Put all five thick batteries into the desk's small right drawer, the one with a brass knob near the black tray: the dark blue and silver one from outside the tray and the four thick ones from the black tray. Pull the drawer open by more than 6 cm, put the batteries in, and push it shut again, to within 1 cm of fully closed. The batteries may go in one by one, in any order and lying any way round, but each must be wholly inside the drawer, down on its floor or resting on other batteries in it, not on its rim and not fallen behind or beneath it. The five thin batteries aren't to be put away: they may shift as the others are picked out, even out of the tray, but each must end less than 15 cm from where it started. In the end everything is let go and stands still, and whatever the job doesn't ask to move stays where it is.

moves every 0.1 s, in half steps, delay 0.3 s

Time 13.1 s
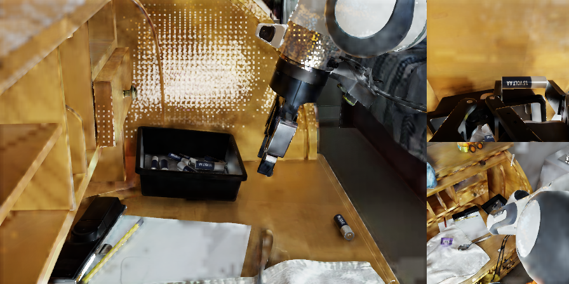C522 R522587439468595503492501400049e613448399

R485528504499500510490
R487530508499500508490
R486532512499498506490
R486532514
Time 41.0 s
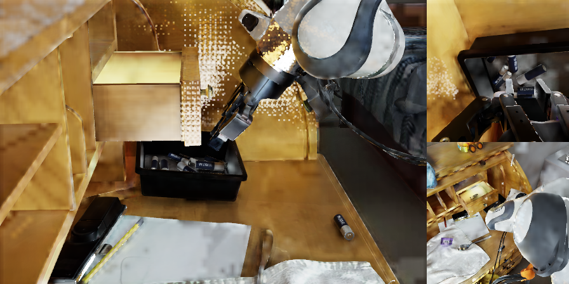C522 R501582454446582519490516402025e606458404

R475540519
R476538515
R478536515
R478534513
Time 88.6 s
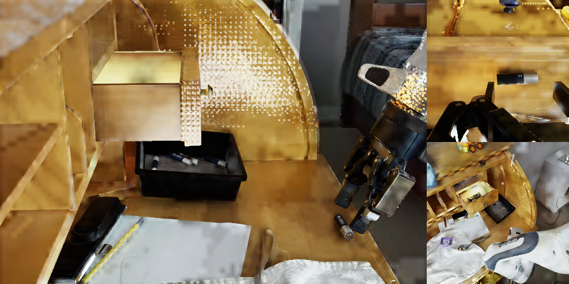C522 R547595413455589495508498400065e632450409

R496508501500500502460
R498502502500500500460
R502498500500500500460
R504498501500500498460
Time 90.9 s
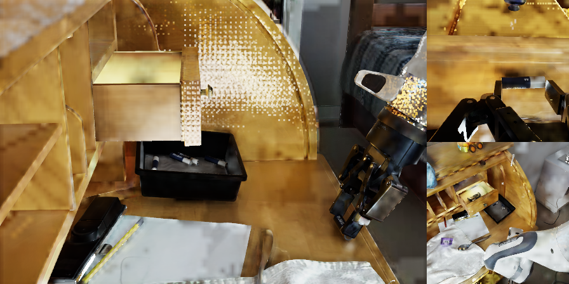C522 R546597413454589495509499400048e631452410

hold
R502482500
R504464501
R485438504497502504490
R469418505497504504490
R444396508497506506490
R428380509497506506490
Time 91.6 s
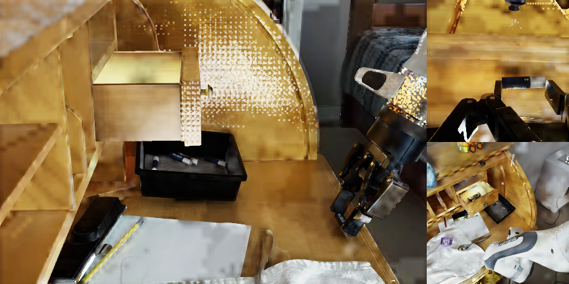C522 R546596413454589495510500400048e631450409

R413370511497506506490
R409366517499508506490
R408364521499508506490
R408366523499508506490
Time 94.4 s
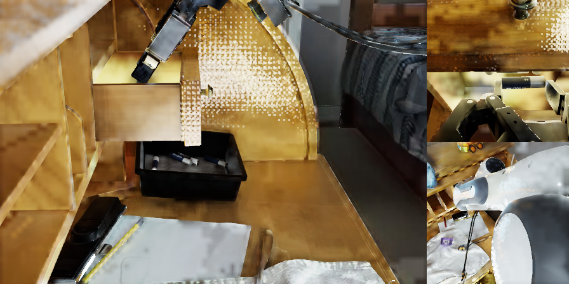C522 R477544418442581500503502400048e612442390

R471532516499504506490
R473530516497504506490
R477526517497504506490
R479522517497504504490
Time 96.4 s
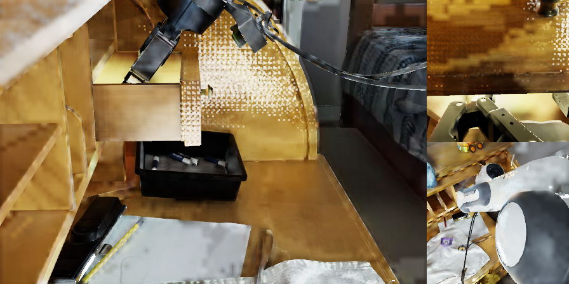C522 R471551421440580500501501400063e606449395

R508498501
R508500499
R508500499
R507502497
R507502497
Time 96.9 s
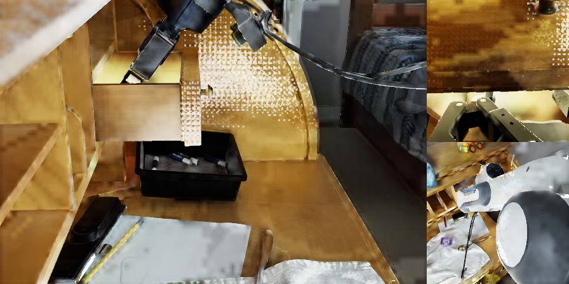C522 R471551421439580500501500400063e606449395

R505502497
hold
hold
hold
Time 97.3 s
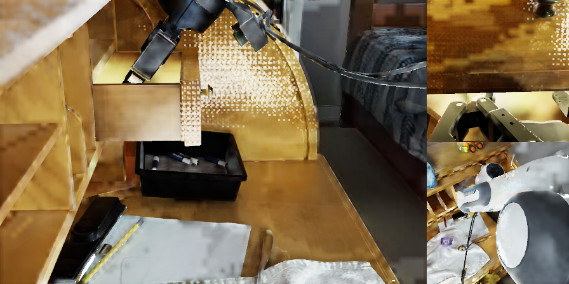C522 R471551421440580500501501400063e607449395

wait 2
R512476502
R526452502
R551422496500500502463
R574404489502498502463
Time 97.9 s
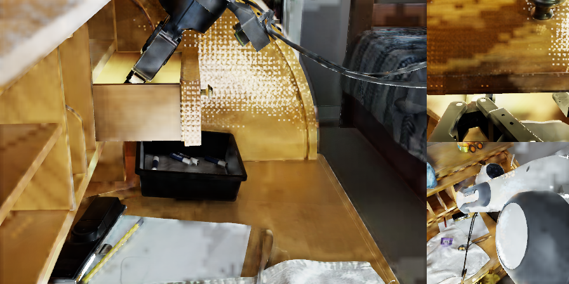C522 R472551420440580500501501400063e608448395

R591414483502496502460
R602432481502494502460
R589458485502496500460
R589482487504496503465
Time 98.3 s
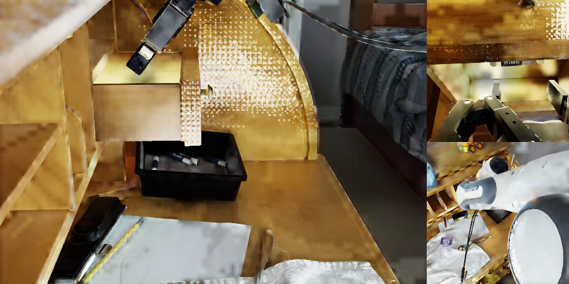C522 R477540420438579499501499400048e615443394

R589496489503496505474
R568498492503496507483
R561514497502498510491
R555526496502498512500
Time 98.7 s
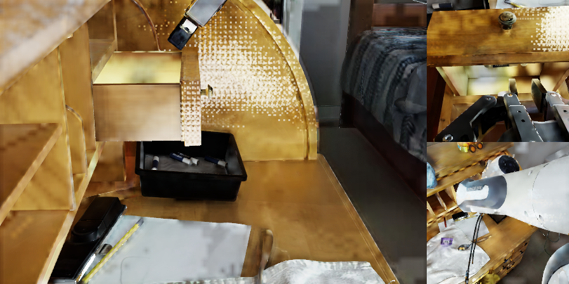C522 R491534417439579497502498400013e628436389

R535518497502498514500
R523524493502498516500
R511528496501498518500
R488528496502498516500
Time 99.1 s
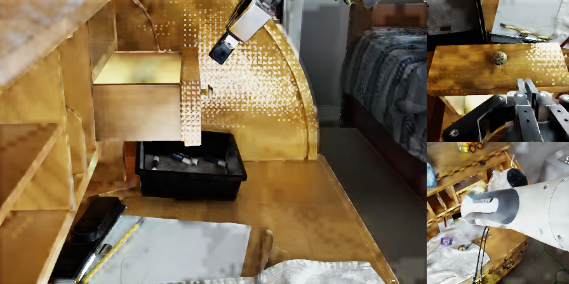C522 R503539415440580497503499400000e635434389

R467530501500498514500
R433516504500498514500
R406502504500498512500
R386490507500498512500
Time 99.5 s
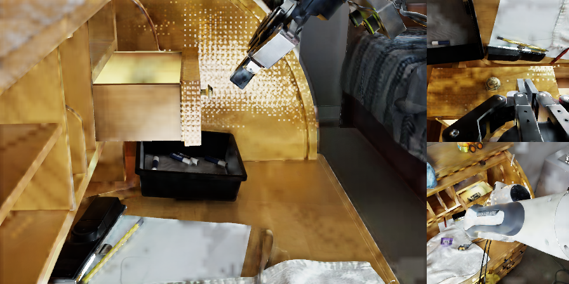C522 R508546413438579497504500400000e636435391

R375482510500500512500
R375482512501502510500
R381486511499502510500
R403486512497502510500
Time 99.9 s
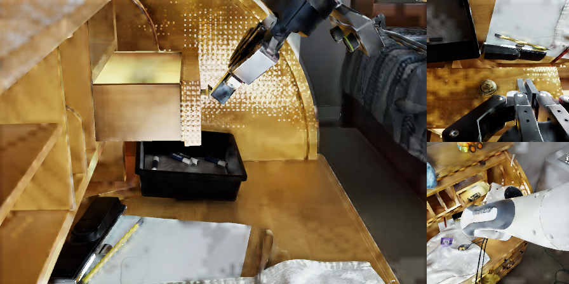C522 R502550411437578497505500400000e630438394

R411490511495502507500
R419494512495504507500
R426496511495504505500
R428496507495504505500
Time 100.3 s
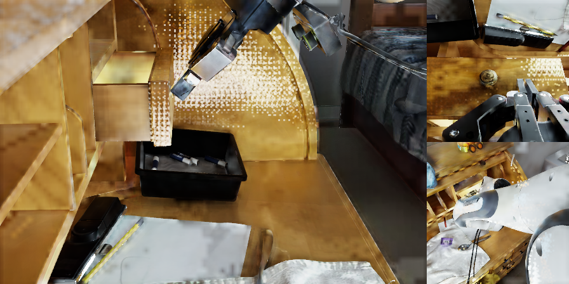C522 R489548411436577498506502400000e620440393

R434496506495504505500
R438496507495502505500
R445498506495502505500
R448498506495502505500
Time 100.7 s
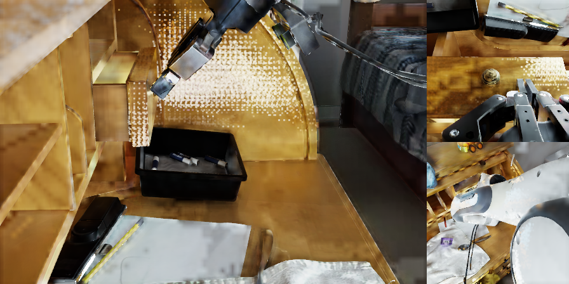C522 R483548411436576498506502400000e616442393

R448500506495504505500
R448500506495504505500
R448500506495504505500
R455500505495502505500
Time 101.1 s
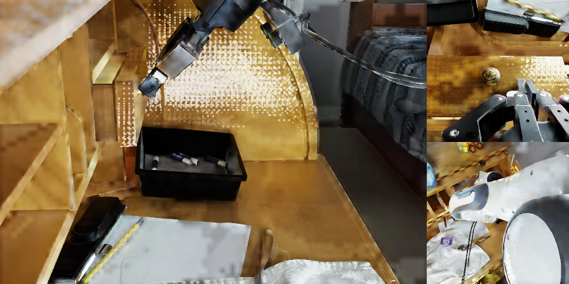C522 R480548411435576497506502400000e614443392

R461500506495502503500
R465500507495502503500
R469500507
R469502505497502506500
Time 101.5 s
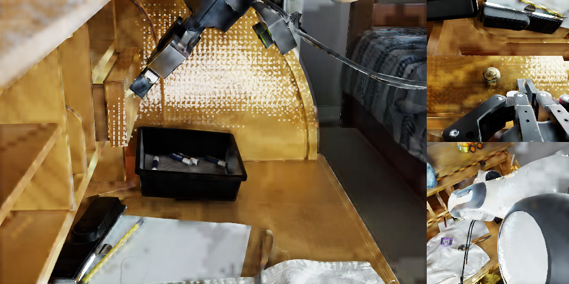C522 R477548411435576498506501400000e612444392

R469502505497504506500
R473502506497502504500
R479502505
R487500504
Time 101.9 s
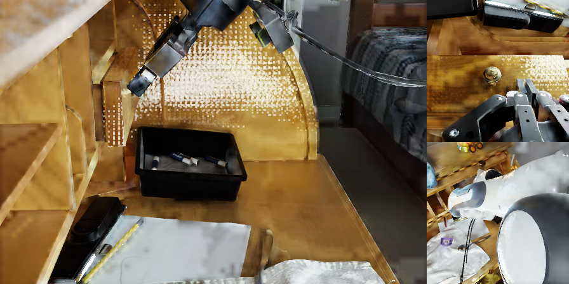C522 R476547411435576497505501400000e611444392

R495500503
R496498501
R496496499
R496496497
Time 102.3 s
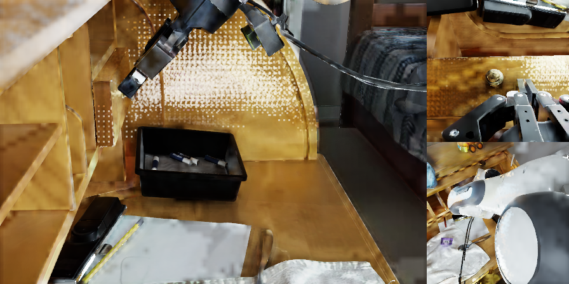C522 R473548412435576497504499400000e609446393

R528492500502500502514
R559488501502500502505
R597480502502498502528
R633480502502498500519
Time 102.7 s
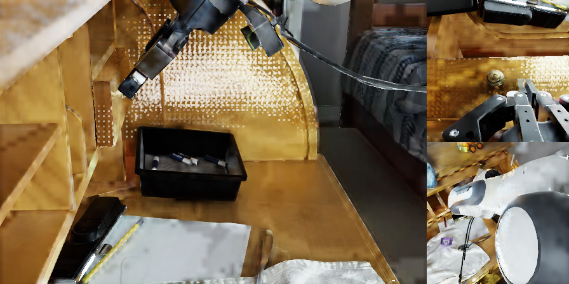C522 R473548412434575497504499400001e610446394

R649484504505498497540
R651488502507498495534
R630496495509498493535
R609502488509496491527
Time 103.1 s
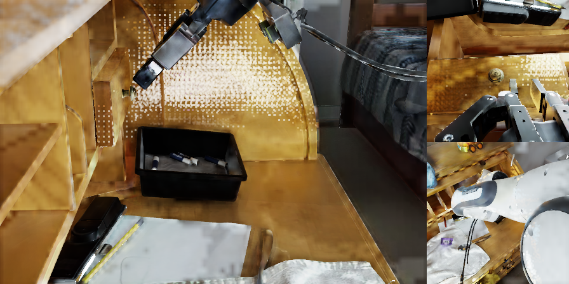C522 R480544413432573495503496400020e617444396

R579508485509496491519
R559512485509496491511
R544516486509496491500
R538516488509496491500
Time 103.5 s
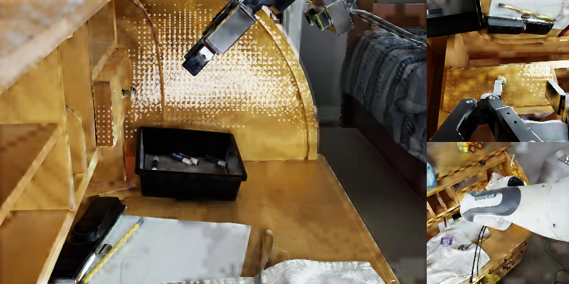C522 R494541415431572495503496400053e630440398

R538514489509496493500
R536514491509498493500
R533512495509498493500
R525508498507500495500
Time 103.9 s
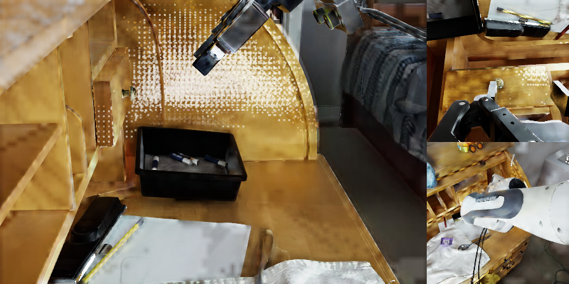C522 R496541414431573495503496400060e632439397

R512504500
hold
R498498502
R494496501
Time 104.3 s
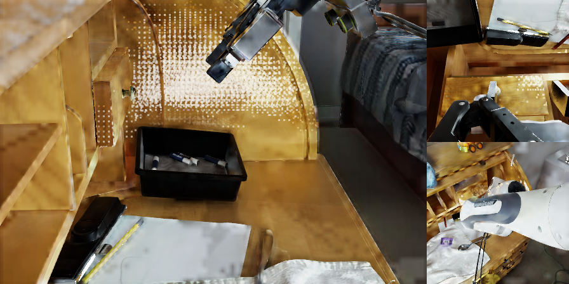C522 R500543413434575497505499400060e633437394

R494498501
R494498499
R494498499
R494498499
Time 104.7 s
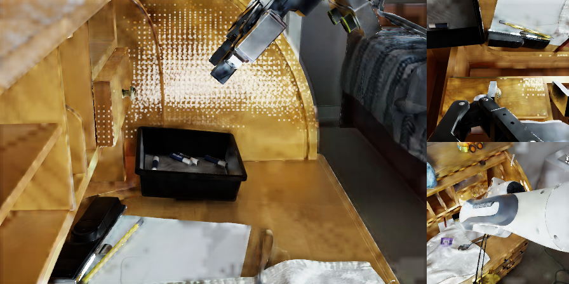C522 R501543413434575498504501400060e633437393

R494498499
R494498499
R494498499
R494498499
R496498499
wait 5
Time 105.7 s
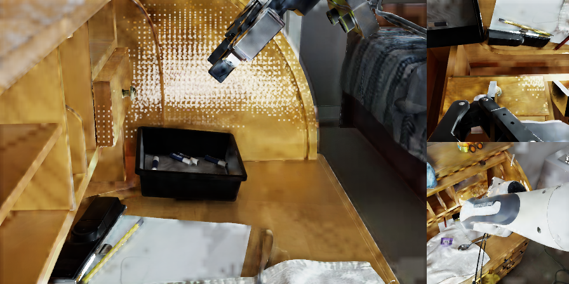C522 R500542414434575497504500400060e633437394

hold
hold
hold
hold
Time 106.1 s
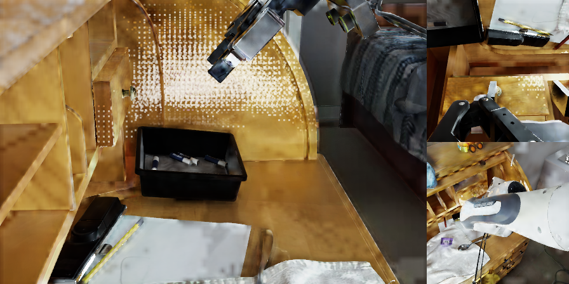C522 R500542413433575497504500400060e633437394

hold
hold
hold
hold
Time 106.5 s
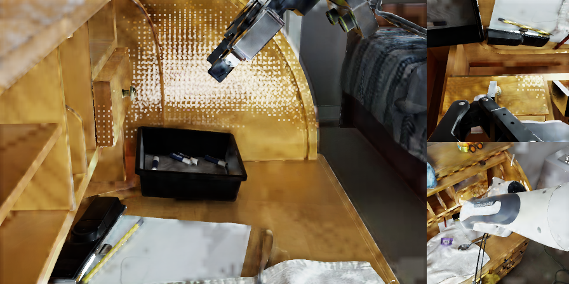C522 R500542413433575497504500400060e633437394

hold
hold
hold
hold
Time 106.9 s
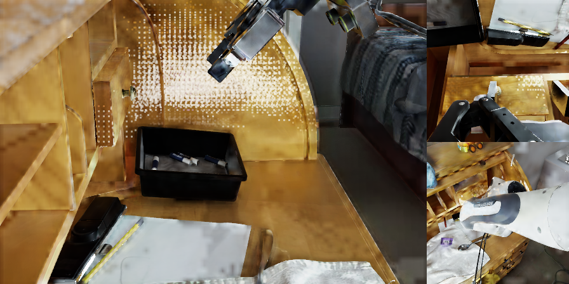C522 R500542413433575497504500400060e633437394

done
